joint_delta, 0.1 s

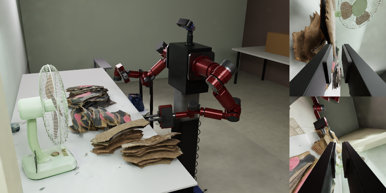R joints 131 -72 82 59 -71 92 -146, 386 -286 345, 2 100 -1, 42 1 91, 9. L joints -47 -98 140 -124 -82 -22 35, 352 165 177, 97 -25 -7, 4 -13 99, 14. Camera 944 1679 924, -32 -88 -34, -94 34 0

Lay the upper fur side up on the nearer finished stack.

R500500500500500500500499 L329723716500464184420498
